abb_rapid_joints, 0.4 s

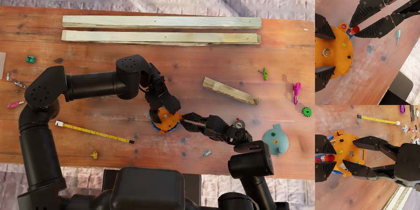R joints 22 -35 -7 -148 -1 50 65, 322 -119 97, 26 72 -64, 94 -34 1, 14. L joints -92 25 -105 -97 25 14 -68, 338 -41 75, -30 -24 -92, -62 78 0, 56. Camera 141 -22 1122, 22 2 -97, 7 -100 0
T_ROB_R: MoveAbsJ [22.3,-34.6,-6.7,-148.1,-1.4,50.2,64.8], vmax, fine, tool0;
T_ROB_R: g_MoveTo 13.9;
T_ROB_L: MoveAbsJ [-92.0,24.6,-105.1,-97.1,25.2,14.4,-67.9], vmax, fine, tool0;
T_ROB_L: g_MoveTo 55.9;

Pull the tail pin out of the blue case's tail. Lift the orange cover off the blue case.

T_ROB_R: MoveAbsJ [23.4,-35.0,-10.6,-149.1,-2.6,50.3,66.9], vmax, fine, tool0;
T_ROB_R: g_MoveTo 0.0;
T_ROB_L: MoveAbsJ [-92.2,25.9,-104.7,-99.8,26.5,18.8,-66.0], vmax, fine, tool0;
T_ROB_L: g_MoveTo 15.6;
